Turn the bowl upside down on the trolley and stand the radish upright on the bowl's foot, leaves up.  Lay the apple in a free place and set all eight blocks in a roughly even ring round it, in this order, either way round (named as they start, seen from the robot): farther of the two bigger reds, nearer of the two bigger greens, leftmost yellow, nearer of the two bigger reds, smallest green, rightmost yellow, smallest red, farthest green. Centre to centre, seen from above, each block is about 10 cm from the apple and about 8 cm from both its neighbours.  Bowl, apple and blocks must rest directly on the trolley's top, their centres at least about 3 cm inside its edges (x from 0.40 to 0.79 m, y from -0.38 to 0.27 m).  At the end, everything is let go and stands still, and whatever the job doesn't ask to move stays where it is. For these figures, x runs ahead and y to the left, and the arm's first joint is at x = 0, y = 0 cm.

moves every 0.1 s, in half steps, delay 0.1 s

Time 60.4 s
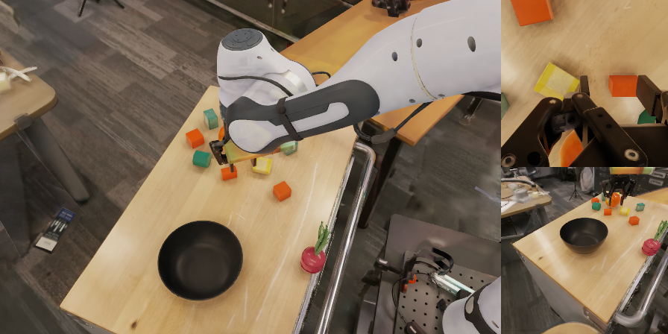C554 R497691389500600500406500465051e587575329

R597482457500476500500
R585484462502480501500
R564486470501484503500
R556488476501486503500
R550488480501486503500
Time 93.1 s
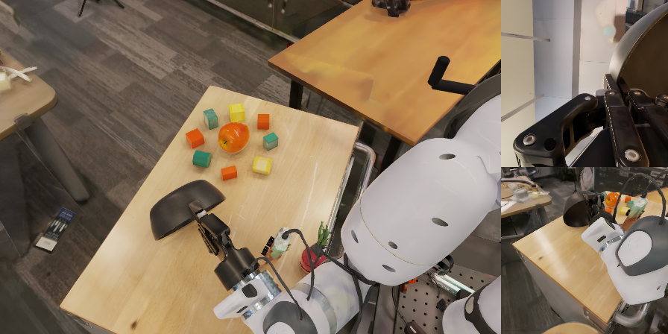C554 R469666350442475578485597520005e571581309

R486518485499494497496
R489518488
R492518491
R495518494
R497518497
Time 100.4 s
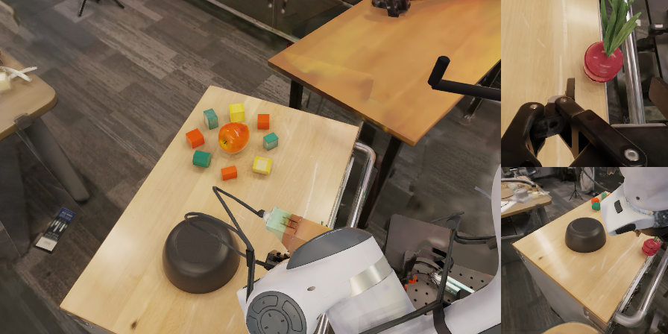C554 R526685327524581553591500459073e610565303

hold
hold
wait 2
R504522514
R510544528
R515562540
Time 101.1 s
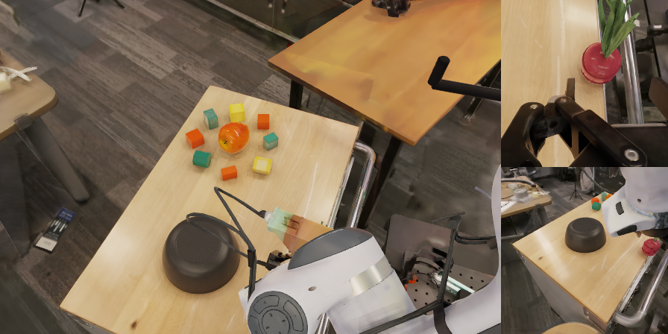C554 R527686327525581553591499459073e609565303

R514570548
R508566547
R503562543
R497550535
R495542530
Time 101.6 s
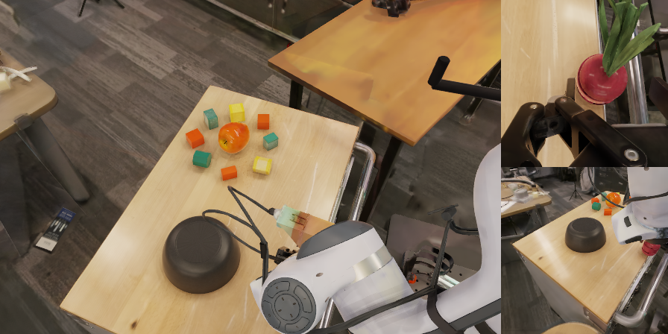C554 R532696334525582552591498459073e607565305

R492530520
R489522515
R488516513503500503460
R488514511503500503460
R488514513503500503460
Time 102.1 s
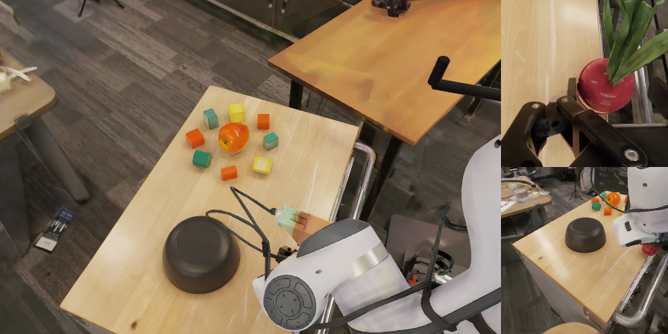C554 R532699335525582552591498459066e605565306

R488514513503500503460
R491512510503500503460
R492514506502500501460
R492498506502500501460
R493484502
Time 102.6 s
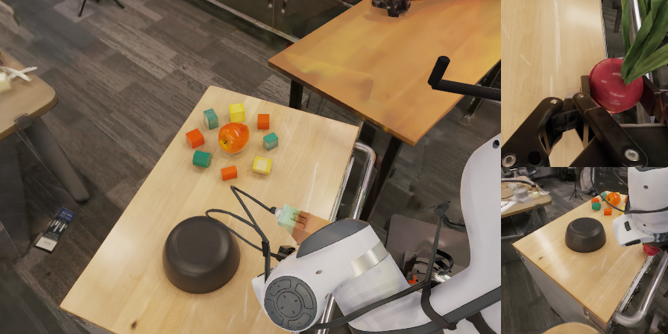C554 R531699337524581554591500459050e605565306

R494460498
R494438498
R497416497
R504400495
R509416490
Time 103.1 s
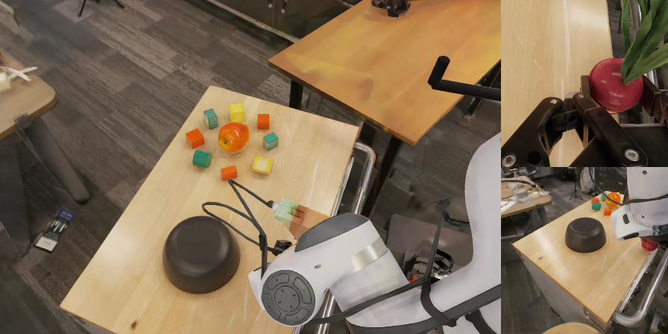C554 R529693338523581554591502459050e607565305

R512438487
R516460484495498494490
R518472483496500492490
R513480485497500495490
R507486490
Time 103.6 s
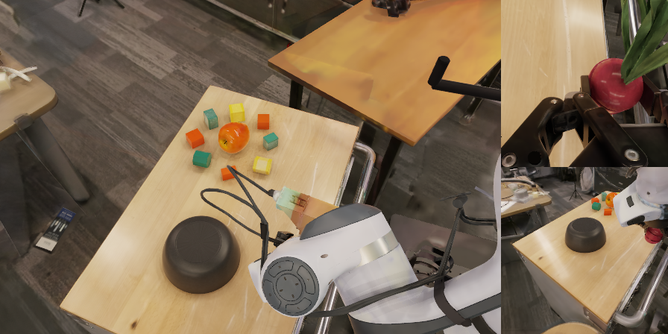C554 R530686337524581554591501459050e613564304

R502492494
hold
hold
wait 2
R472496504
R444488505
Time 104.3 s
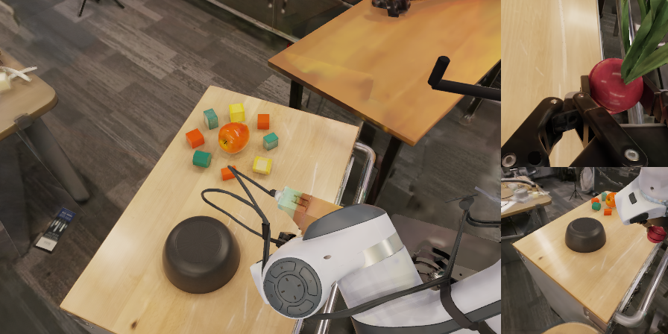C554 R530685336524581554591500459050e613565304

R420484508
R404486512
R399490514
R396494518
R395496520
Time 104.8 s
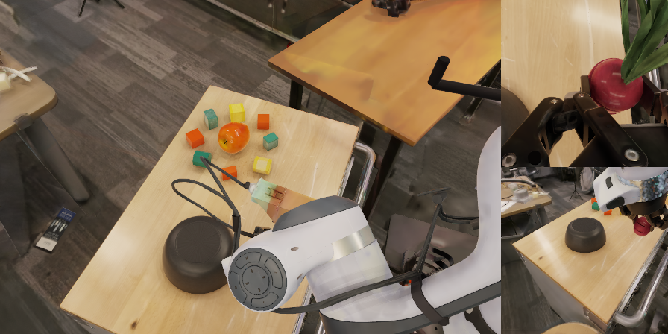C554 R516679336523582553591501459050e605566305

R394494523
R394494525
R393494527
R390494528
R390494528
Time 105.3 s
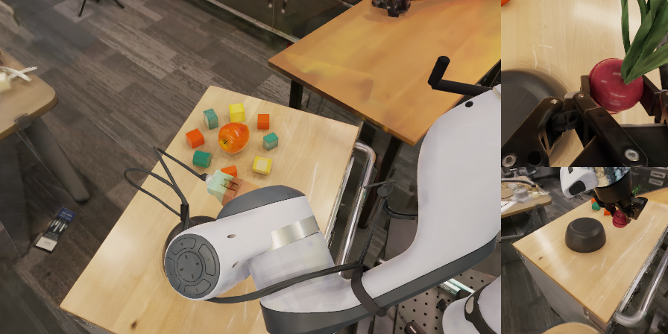C554 R499675337523582552591500459050e592569308

R390494528505498497490
R390496528505498497490
R389500528505500497490
R387504527507500498490
R397526526507500498490
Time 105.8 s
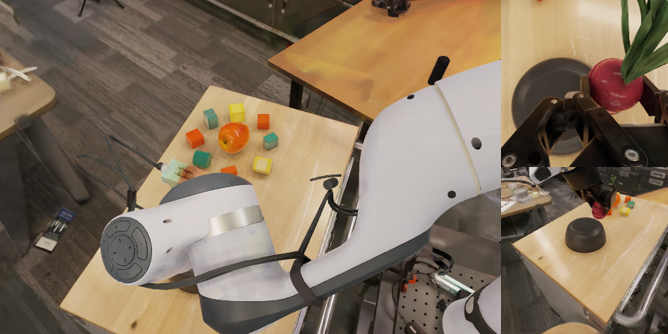C554 R482671339523583551591500459050e580575311

R408548526508500496490
R436566524508500496490
R457574522508500496490
R473566521507500498490
R481556521508500500490
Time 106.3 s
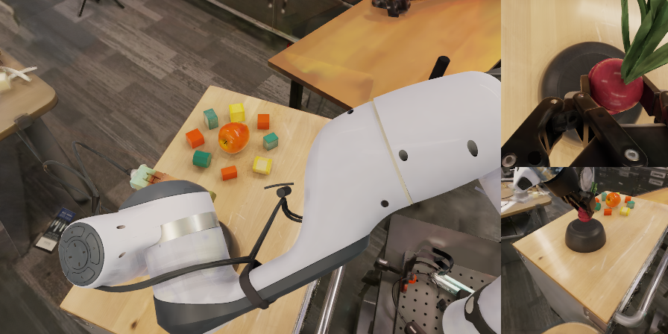C554 R473678340525583551591498459050e569582312

R481538519508500502490
R481526519509500505490
R481520519508500507490
R482520517508500507490
R482522517508500507490
R484522518506500506490
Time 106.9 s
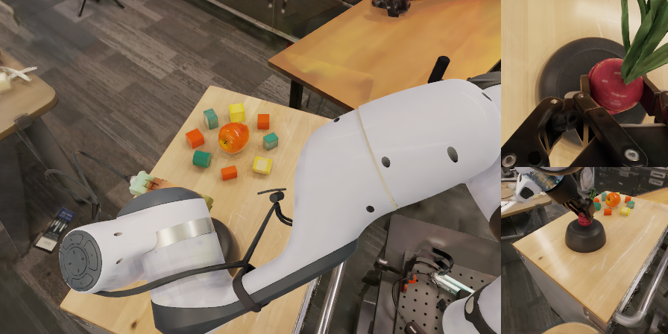C554 R472681341526582551591497459050e567584312

R487522515505500504523
R488520513505500504523
R488518513505500504523
R489516509503500503516
R489496494501500503507
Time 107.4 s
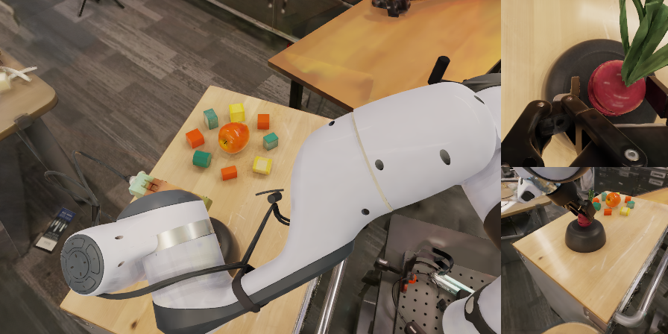C554 R471683342525581553591499459073e566585312

R487474481
R483450467
R485434460
R492422458501502496514
R497418457499502496514
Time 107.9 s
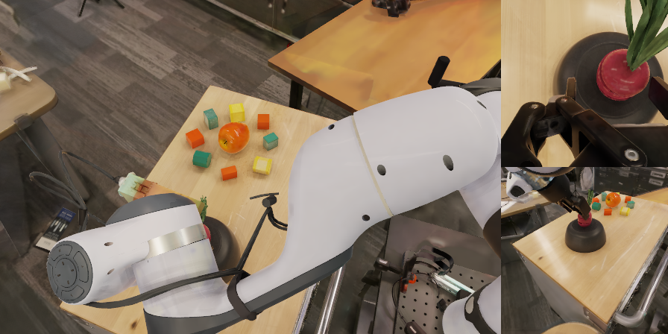C554 R467678339522581554592502460073e565585311

R501414463497502495514
R504414468496502492500
R508412473494502492500
R510410474494500492500
R513436479492500491500
